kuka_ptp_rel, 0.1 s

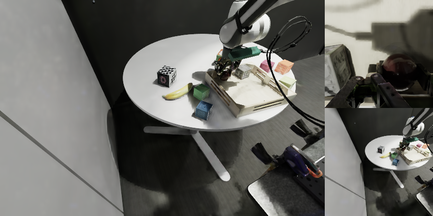R joints 1 44 -4 -100 6 143 5, 656 -43 34, 0 0 -100, 18 98 0, 53. Camera 146 532 534, 65 -26 -71, -43 -90 -7

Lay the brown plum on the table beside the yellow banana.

PTP_REL {A1 -0.06, A2 -1.25, A3 0.08, A4 -1.18, A5 -0.11, A6 -0.02, A7 -0.20}
GRIP(13.2)
